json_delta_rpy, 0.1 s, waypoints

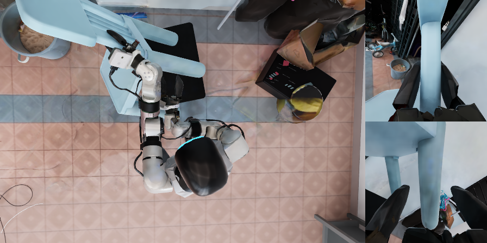R 297 -46 866, 92 -34 19, -35 -50 79, 82. L 473 83 1014, 90 42 -13, 43 -78 46, 26. Camera 214 33 1801, -8 -6 -99, -41 -91 9

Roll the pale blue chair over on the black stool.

{"right": {"position": {"x": -1.6, "y": 0.4, "z": 0.1}, "rotation": {"roll": 0.7, "pitch": 0.0, "yaw": 0.2}, "grip": 1.00}, "left": {"position": {"x": -0.3, "y": 1.1, "z": 9.0}, "rotation": {"roll": 1.4, "pitch": -1.1, "yaw": 0.0}, "grip": 0.00}}
